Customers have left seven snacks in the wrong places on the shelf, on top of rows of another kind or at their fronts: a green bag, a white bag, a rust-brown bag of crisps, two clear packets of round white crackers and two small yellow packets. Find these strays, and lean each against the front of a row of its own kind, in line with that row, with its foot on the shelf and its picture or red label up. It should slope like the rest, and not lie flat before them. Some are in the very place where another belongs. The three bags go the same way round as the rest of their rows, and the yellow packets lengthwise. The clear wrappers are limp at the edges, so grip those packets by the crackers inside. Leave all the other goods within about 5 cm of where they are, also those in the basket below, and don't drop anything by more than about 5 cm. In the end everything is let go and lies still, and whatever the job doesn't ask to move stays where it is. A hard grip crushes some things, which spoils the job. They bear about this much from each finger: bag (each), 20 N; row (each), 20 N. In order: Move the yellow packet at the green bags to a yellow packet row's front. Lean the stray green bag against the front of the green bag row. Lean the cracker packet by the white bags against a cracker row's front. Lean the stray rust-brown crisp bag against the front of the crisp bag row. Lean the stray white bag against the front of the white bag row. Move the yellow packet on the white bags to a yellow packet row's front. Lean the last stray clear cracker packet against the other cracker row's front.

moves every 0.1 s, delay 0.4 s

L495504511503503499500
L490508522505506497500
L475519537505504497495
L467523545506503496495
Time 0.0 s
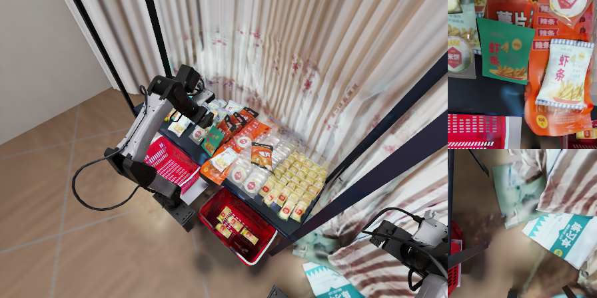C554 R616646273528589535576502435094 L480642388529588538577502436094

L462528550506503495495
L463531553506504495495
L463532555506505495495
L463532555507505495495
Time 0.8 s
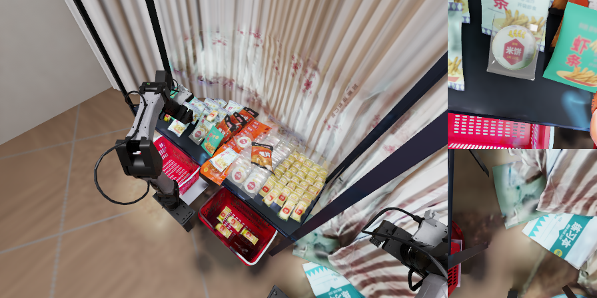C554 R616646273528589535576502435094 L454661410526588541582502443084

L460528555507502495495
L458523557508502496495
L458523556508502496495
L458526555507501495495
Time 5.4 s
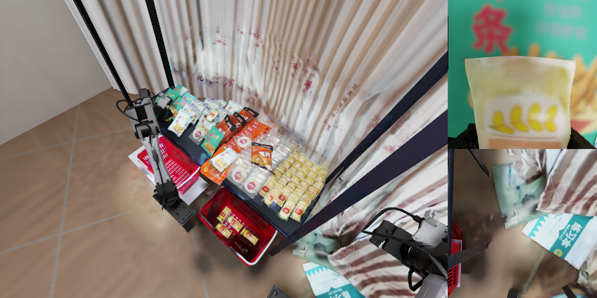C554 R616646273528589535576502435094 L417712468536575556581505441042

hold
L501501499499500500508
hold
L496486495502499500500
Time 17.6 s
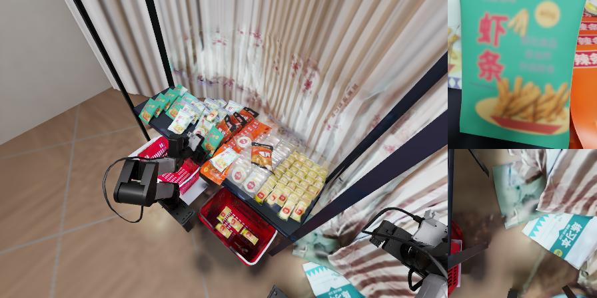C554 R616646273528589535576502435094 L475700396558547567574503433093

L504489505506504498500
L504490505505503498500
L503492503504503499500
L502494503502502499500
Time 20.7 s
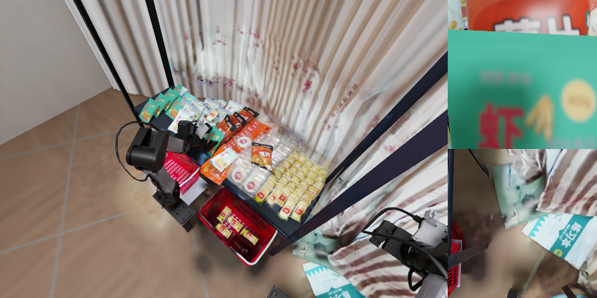C554 R616646273528589535576502435094 L486700411567549556565499424093

L498513496497498503495
L499510497498499503495
L499510497498499503495
L499510497498499503495
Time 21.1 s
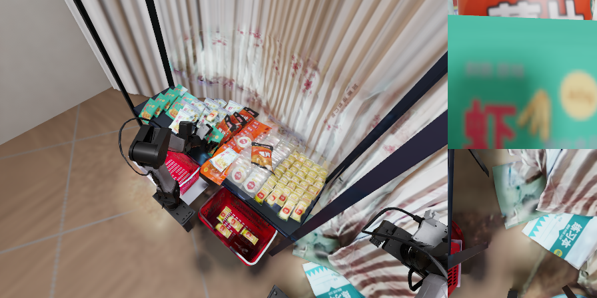C554 R616646273528589535576502435094 L486703411567551553564496423092

L498508497498499502495
L498507497
L499507497
L499507497
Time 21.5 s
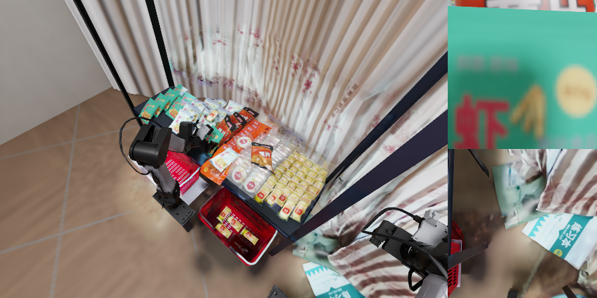C554 R616646273528589535576502435094 L486704411567552553564496423085

L496492494503499500500
L492477490508498499500
L489463488513497498500
L489450490517497497500
L494454499516499496500
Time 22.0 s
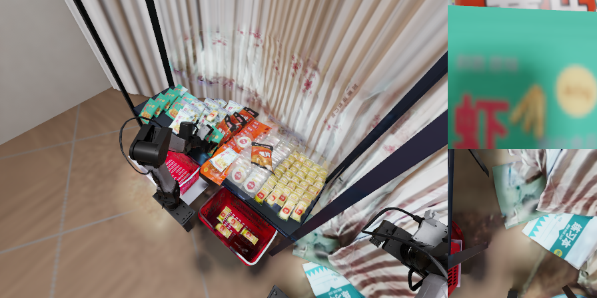C554 R616646273528589535576502435094 L486704411566553553564497423083

L497467502511499496500
L498483502506500497500
L498486502504500497500
L499484503505500497500
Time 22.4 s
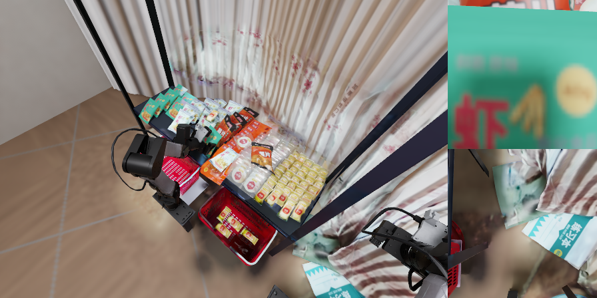C554 R616646273528589535576502435094 L484698407564548559566504425083

L499483504505500497500
L500484503505501497500
L501485502505501498500
L503489501503502498500
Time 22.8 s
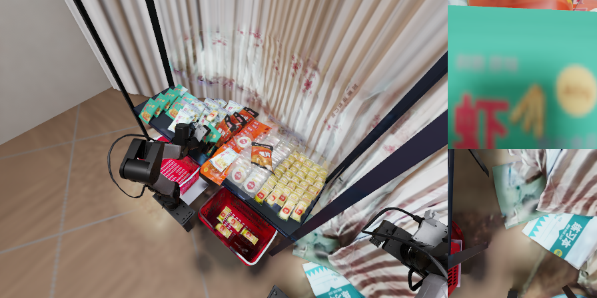C554 R616646273528589535576502435094 L483696406564546561567506426083

L504492501502502498500
L503495501
L502495501
L502496502
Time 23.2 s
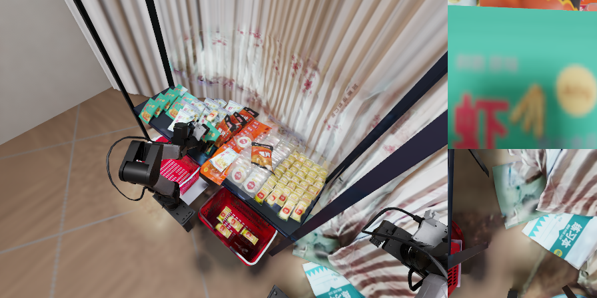C554 R616646273528589535576502435094 L482693407563544563568507427083

L501496502
L500496503
L500497502
L500497502
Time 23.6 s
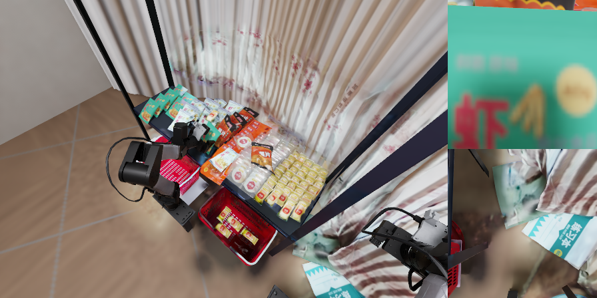C554 R616646273528589535576502435094 L483693407565543562567507426083

L500498502
L500498502
hold
hold
hold
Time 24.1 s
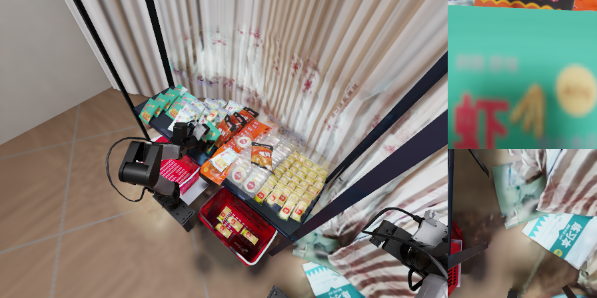C554 R616646273528589535576502435094 L483692407565543563566507426083

hold
L490502505497501501500
L481502510494502503500
L472502516492502504500
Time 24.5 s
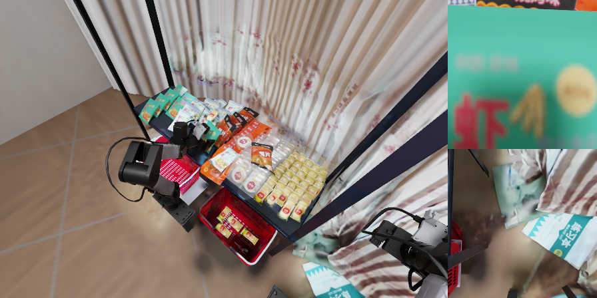C554 R616646273528589535576502435094 L483692407565542563566508426083

L471509514489503505500
L465517516487503506500
L460519520485502506500
L455519525485502505500
L455518526485502505500
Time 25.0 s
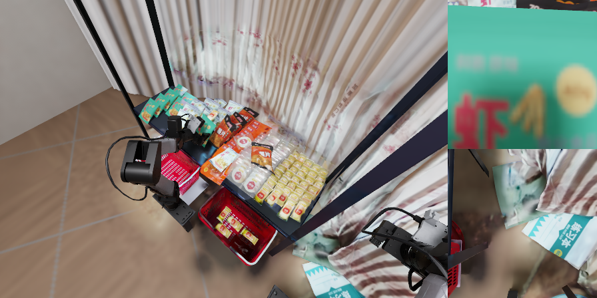C554 R616646273528589535576502435094 L475686415563541566569509428083

L456520524484502504500
L457522523483502503500
L457524522483502503500
L457525522482502502500
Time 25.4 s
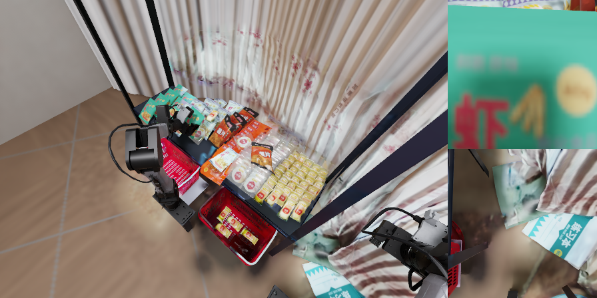C554 R616646273528589535576502435094 L459685428557549566572508431083

L459525520483502501500
L461525519483502501500
L466527515483502500500
L469528513483501500500
